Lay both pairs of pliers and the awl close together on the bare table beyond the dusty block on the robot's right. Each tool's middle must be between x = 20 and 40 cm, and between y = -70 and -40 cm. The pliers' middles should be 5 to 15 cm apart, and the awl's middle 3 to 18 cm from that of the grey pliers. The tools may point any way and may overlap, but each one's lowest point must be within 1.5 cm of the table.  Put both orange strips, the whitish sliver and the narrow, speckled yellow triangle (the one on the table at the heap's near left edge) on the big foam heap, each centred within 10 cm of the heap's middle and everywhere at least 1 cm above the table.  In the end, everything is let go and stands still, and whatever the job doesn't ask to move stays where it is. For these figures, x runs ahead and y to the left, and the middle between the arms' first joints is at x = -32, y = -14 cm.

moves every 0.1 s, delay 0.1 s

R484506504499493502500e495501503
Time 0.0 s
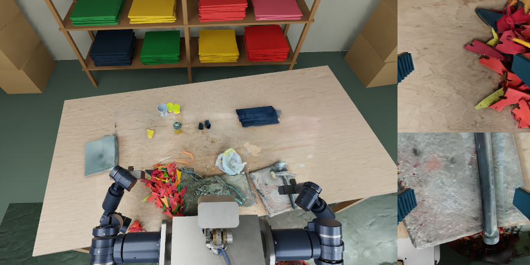C557 R614810351501596528600498504092e646789301 L398810371498596528600501502092e380789311

R449521509496480505500e486505507 L500503498
R422530510495471508500e478506512 L500503498
R435524505496476507500e481505510 L500502499
R471511500498490503500e491502504 L501502499
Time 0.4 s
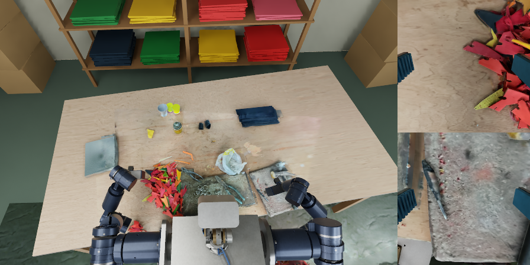C557 R593818354487597522594506534092e641790304 L398810371499596529600501502092e380789312

R494503499 L501502498
L500501499
R500501498
R501501498
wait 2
R495507501501496499500e501501498
R486521504503487497500e502501494
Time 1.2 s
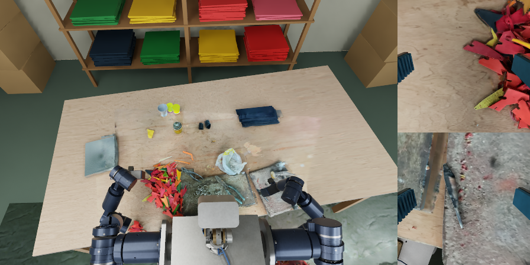C557 R588820355484597520591507540092e639791305 L398810371499596528600501502092e380789311

R480533505505481496500e503502491
R484528503504484496500e503502491
R494513501502493498500e501501497
R499503500
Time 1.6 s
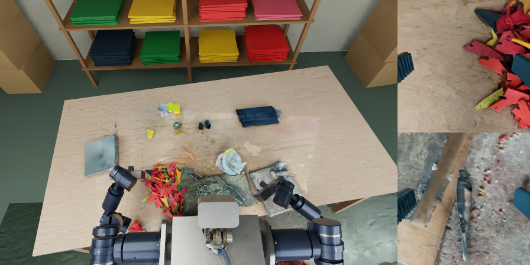C557 R581830356484596522581500559092e640791302 L398810371499596528600501502092e380789311

hold
hold
hold
R500501500500500500460
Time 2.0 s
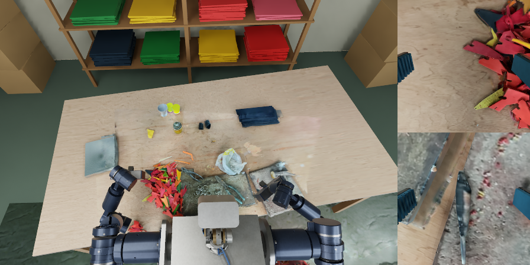C557 R581831356484596522581500559092e640791302 L398810371499596528600501502092e380789311

R500502500499499500460
R500502499499499500460e514489507
R500502500500500500472e518487508
R501502501500499500485
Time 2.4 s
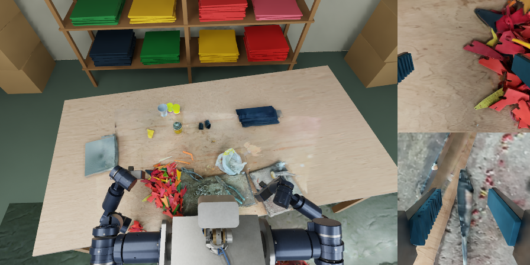C557 R581832356484596521580500560039e642790303 L398810371499596528600501502092e380789311

R500502500500499500495
hold
Re506494504
Re506494504
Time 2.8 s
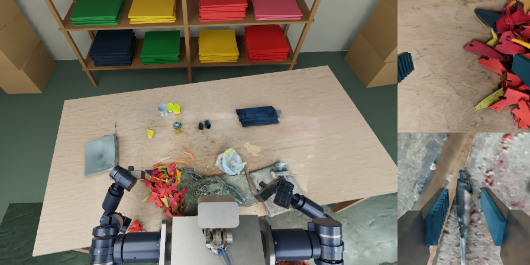C557 R581832356484596521580500560030e645788304 L398810371499596528600501502092e380789311

hold
hold
hold
hold
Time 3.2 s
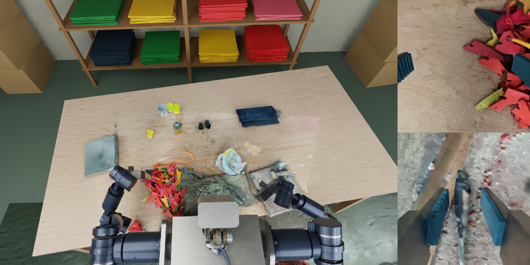C557 R581832356484596522580500560030e646787304 L398810371499596528600501502092e380789311

R500500500500500500471
R500500500500500500471
R500500500500500500486
R500500500500500500486
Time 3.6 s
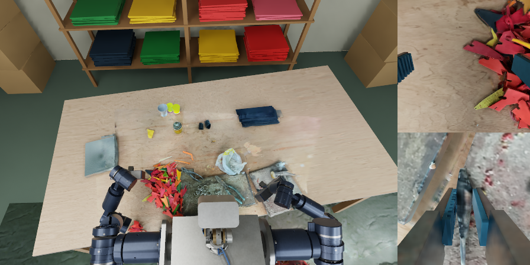C557 R581832356484596521580500560015e645786306 L398810371499596528600501502092e380789311

R500500500500500500486
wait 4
R496496506499501500490e495498509
R489486518497502500490e486492530
R484476526497501499490e479485544
R486477521498500499490e482485537
R493488510e491492517
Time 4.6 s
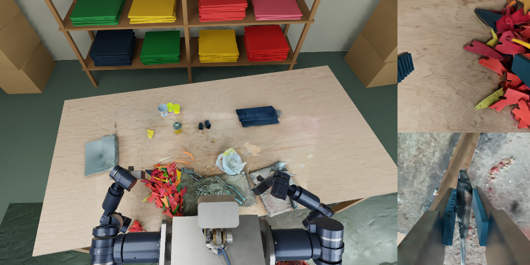C557 R577826363485597518581501559015e641783315 L398810371499596528600501502092e380789311

R498497502
hold
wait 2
R502500504500501499490e499498503
R507500515500505498490e500493508
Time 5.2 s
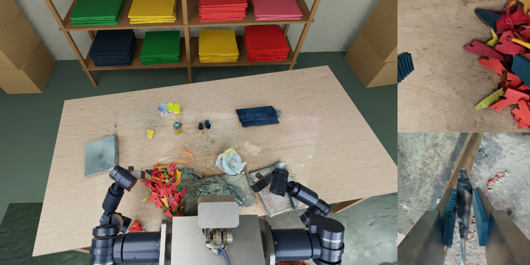C557 R576824365486597518581501558015e639781320 L398810371499596528600501502092e380789311

R513499529499510498490e501487514
R520497542500514497490e501481520
R526493552501518497490e502476523
R533488558501521498490e502471524
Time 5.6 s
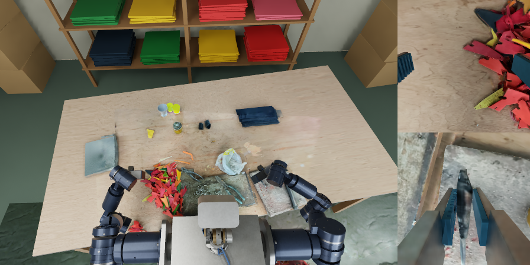C557 R582824378492598519590499544015e639775326 L398810371499596528600501502092e380789311

R538482561502524499490e502467525
R541477561503525500490e502465523
R542473557503524501490e502466520
R540471549504522502490e501468517
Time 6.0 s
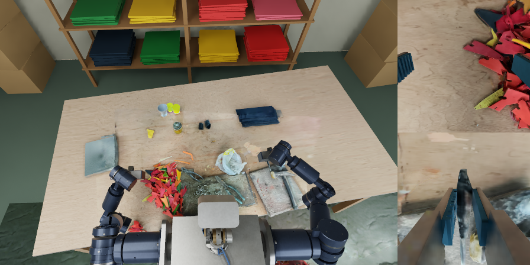C557 R598816403501597522599497510015e640762335 L398810371499596528600501502092e380789311

R535472540504519502490e502472513
R528477529503515502490e501478509
R517485517502509501490e500487505
R506494507501503500490e500495502
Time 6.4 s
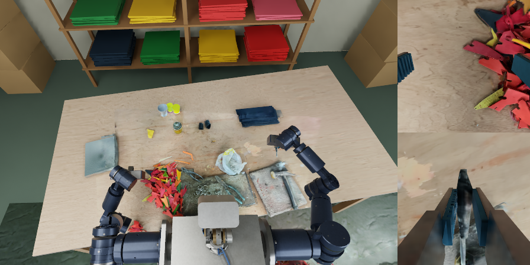C557 R611806418504596526599500485015e640752340 L398810371499596528600501502092e380789311

R501499502
hold
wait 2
R499509502499499500490e499500501
R498530507497498501490e495499502
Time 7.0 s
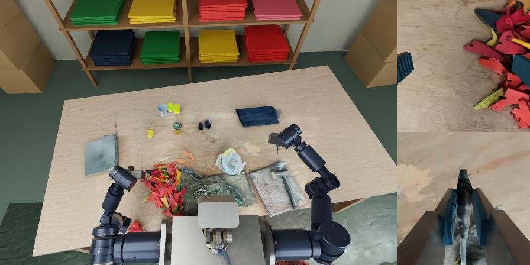C557 R612806420505596527599500483015e640751341 L398810371499596528600501502092e380789311

R503552513496498502490e491499504
R513561518498499502490e487500505
R525556522501501500490e486501505
R531542522503503498490e487500505
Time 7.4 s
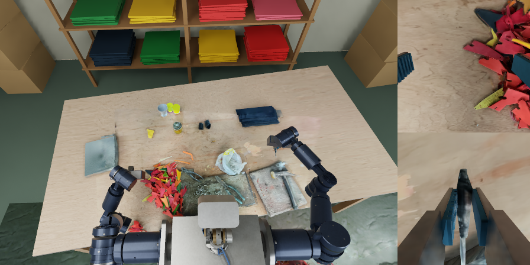C557 R616826426502597524599501485014e637750342 L398810371499596528600501502092e380789311

R524523516504503498490e491500503
R510507507e497500501
R502501501
hold
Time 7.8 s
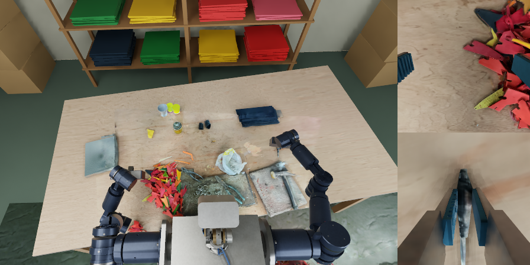C557 R623835431505596527599500483014e634751343 L398810371499596528600501502092e380789311

hold
hold
R500501500500500500538
R500500500500500500538
R500500500500500500526
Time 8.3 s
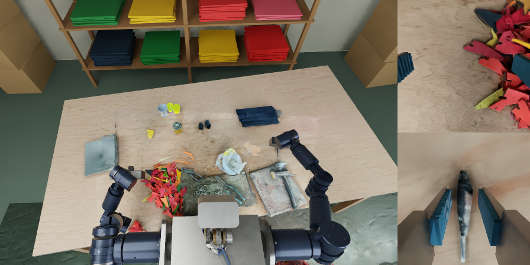C557 R623835431505596527599500483036e634751343 L398810371499596528600501502092e380789311

hold
hold
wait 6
R497498497499499501500e500499500
R488492490497498502500e504499499
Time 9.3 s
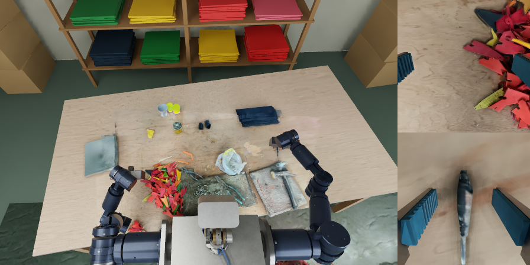C557 R623835431505596527599500483052e634751343 L398810371499596528600501502092e380789311

R480482482495497502500e508499497
R477471476495495501500e513499495
R480460474497495500500e517499493
R488452475499496499500e518499492
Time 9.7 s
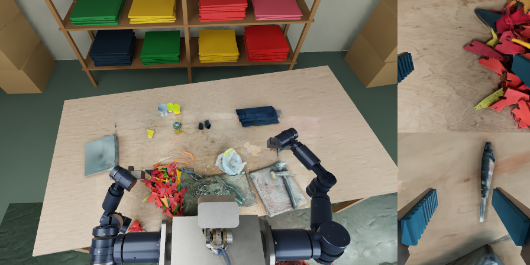C557 R614826423501598521599501489052e638750342 L398810371499596528600501502092e380789311

R497449477501497498500e517500492
R503451481503498497500e515500492
R507460486504499497500e512500494
R506476491503500498500e507500496
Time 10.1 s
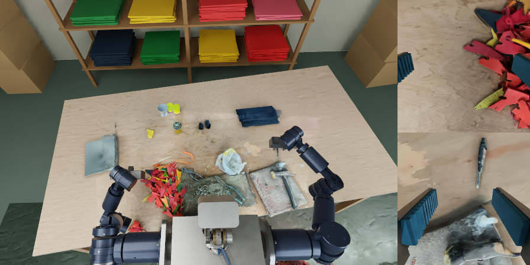C557 R613806414503597523600499492052e644750339 L398810371499596528600501502092e380789311

R503491497e503500498
R501498500
hold
hold
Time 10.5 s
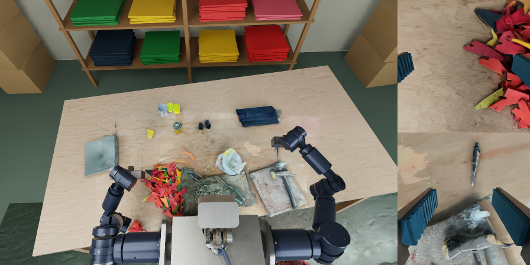C557 R614802412504597525600498492052e644751338 L398810371499596528600501502092e380789311

hold
R481504498500494499500e493504503
R431514490502480498500e475514508
R372522474504465499500e453525512
R336521449506455502500e438532510
R398511462504472503500e461520504
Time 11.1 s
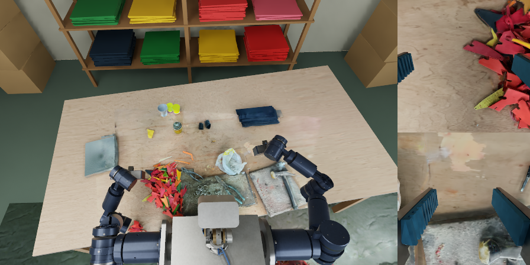C557 R578807404496595530596496528052e633756341 L398810371499596528600501502092e380789311

R404503451504473505500e461519500
R386497432506467507500e451521497
R410495439504474507500e461517496
R466496475501490503500e485506498
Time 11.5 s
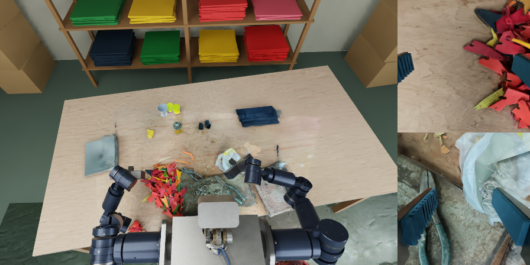C557 R534808380475592530575499566052e615765341 L398810371499596528600501502092e380789311

R493499495
hold
hold
hold
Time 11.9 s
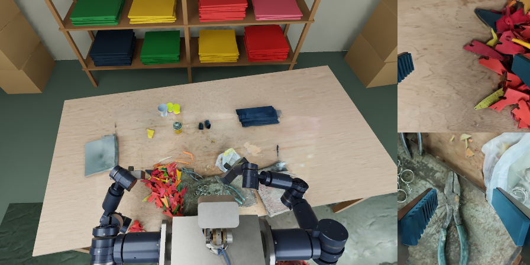C557 R529808376472592529571500570052e612768340 L398810371499596528600501502092e380789311

R501515497500501500500e504509494
R502548488e511526481
R503572475e516536470
R503560473e514529473
R502527485e507513487
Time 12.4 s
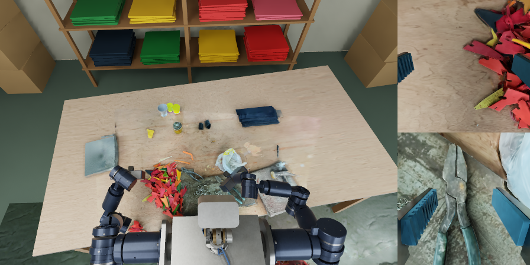C557 R529828370472592529572500570052e615775333 L398810371499596528600501502092e380789311

R500505497
hold
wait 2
R500501501
R500502501
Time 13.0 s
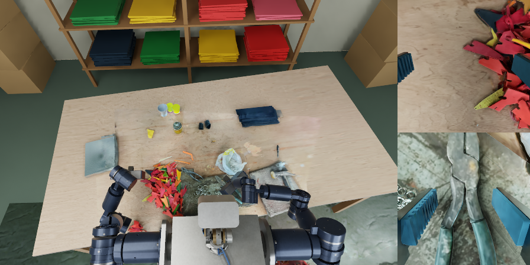C557 R530832367472592529572500570052e617778331 L398810371499596528600501502092e380789311

R499502501
R499502501501500501500
R499502501
hold
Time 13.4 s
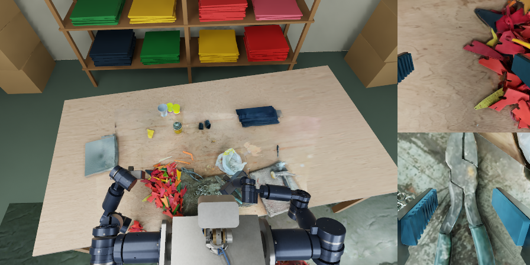C557 R529832368471591530572500569052e617779330 L398810371499596528600501502092e380789311

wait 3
R500501500
R500502500
hold
hold
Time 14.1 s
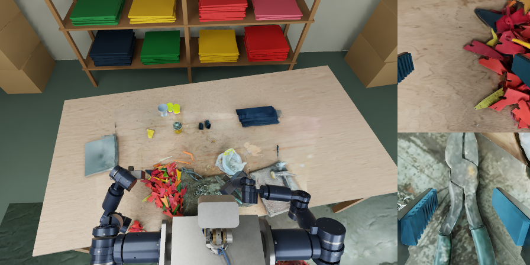C557 R529833368471591530572500569052e617779330 L398810371499596528600501502092e380789311

hold
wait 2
R500500501500500500460
R500500500500500500460
R500500500500500500466
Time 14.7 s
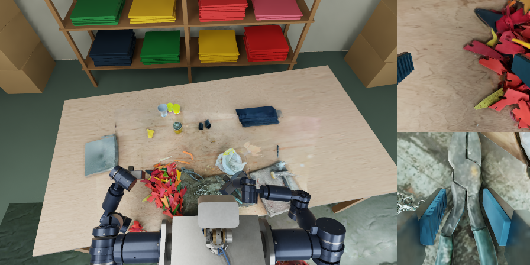C557 R529833368471591530572500569033e617779330 L398810371499596528600501502092e380789311

R500500500500500500469
R500500500500500500469
R500500500500500500469
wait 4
R493482514500501500490e489491510
R477440536501502500490e466468531
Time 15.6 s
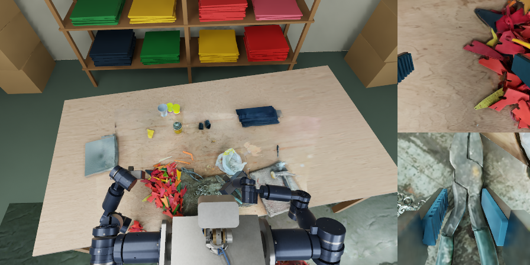C557 R529832369472591529572500569032e615777332 L398810371499596528600501502092e380789311

R462408540e450448541
R464419522501498501490e457453530
R482463505e481478512
R497493500
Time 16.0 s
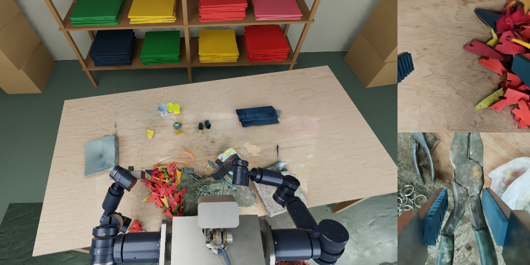C557 R517803381471591531572500569032e601762343 L398810371499596528600501502092e380789311

hold
hold
hold
R517503517499508499490e508497502
R563510558498527498490e528491506
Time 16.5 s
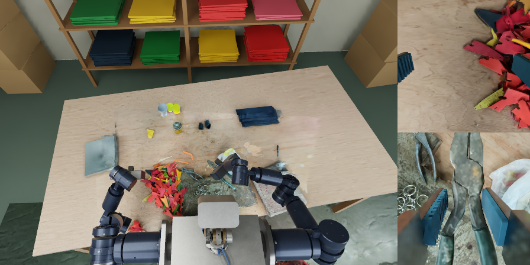C557 R518803381472591530574500568032e602761343 L398810371499596528600501502092e380789311

R619513596498548498490e549484507
R584507563499532499490e534488504
R598500557501534499490e535486502
R631496565502546501490e544481500
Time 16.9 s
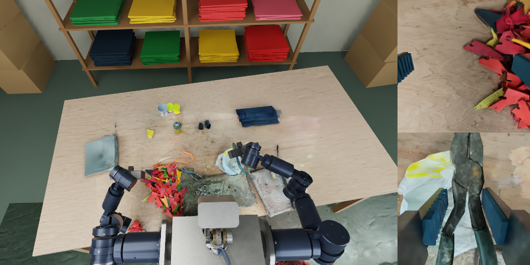C557 R554807411492592538598499522032e616757345 L398810371499596528600501502092e380789311

R615493548502537500490e537484498
R546496517501514500490e514493499
R508499503
hold
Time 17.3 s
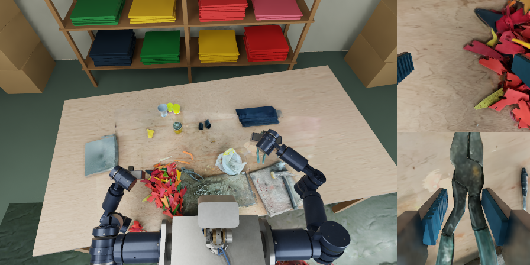C557 R588806426507592540598500482032e627752345 L398810371499596528600501502092e380789311

hold
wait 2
R498505501e498500501
R494520504498499500490e494499502
R491536507496498501490e489499503
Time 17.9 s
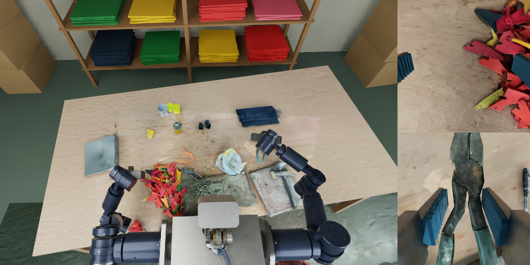C557 R587808427507592539599499483032e626752345 L398810371499596528600501502092e380789311

R491546511497499501490e485500504
R495549515e482500504
R501544518e481500503
R507535519502501500490e483501502
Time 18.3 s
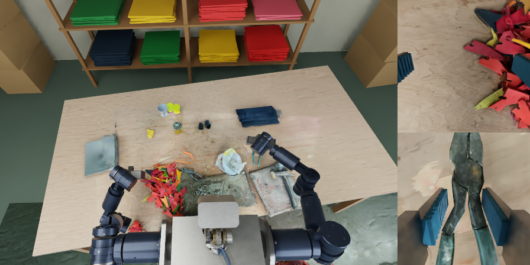C557 R585827432506593536599500484032e620752347 L398810371499596528600501502092e380789311

R509523518504502500490e488501501
R506512512503501500490e492500501
R502504505e496500501
hold
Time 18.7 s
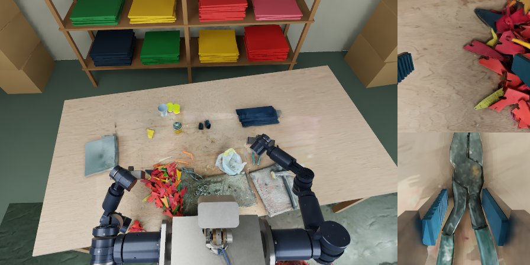C557 R588835438507592539598500483032e615752347 L398810371499596528600501502092e380789311

hold
hold
hold
R500500500500500500517
R500500500500500500517
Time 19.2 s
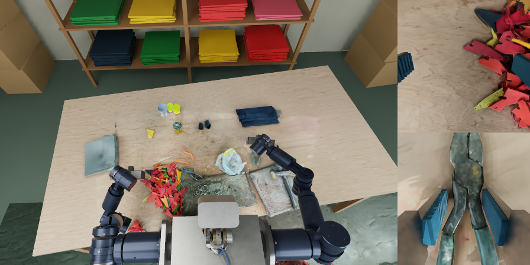C557 R588836438507592539598500483034e615752347 L398810371499596528600501502092e380789311

R500500500500500500512
hold
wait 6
R499495504e498500500
R497483511502500500500e493500501
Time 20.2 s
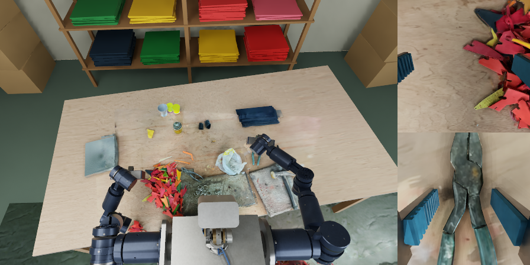C557 R588835438507592539598500483049e614752347 L398810371499596528600501502092e380789311

R496472515503499500500e490501501
R499471513e487502500
R500479507499501500500e485502500
R501489500e486502500
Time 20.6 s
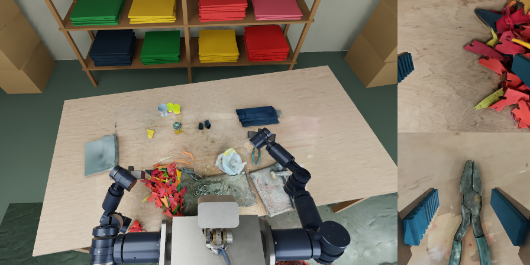C557 R587825444507591542599500483049e610752347 L398810371499596528600501502092e380789311

R500496497498500500500e493503499
R501499498e495500500
hold
hold
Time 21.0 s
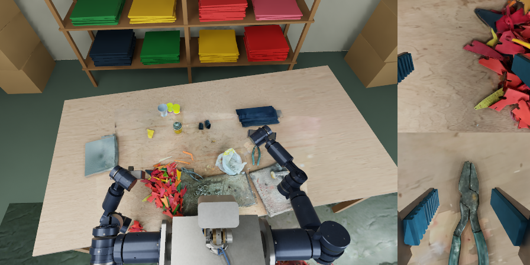C557 R588823443507591540599500483049e607753347 L398810371499596528600501502092e380789311

hold
hold
R473497501502494501500e493499500
R403489494505476501500e476498500
R325484469508456502500e456496497
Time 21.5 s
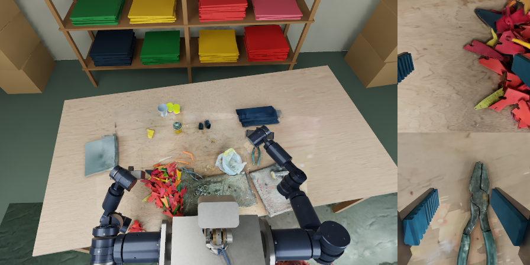C557 R577821443503591542600500492049e604753347 L398810371499596528600501502092e380789311

R379491472505470502500e470497497
R369496441504466501500e466497494
R406498453503474500500e475498496
R384501418502466501500e467497492
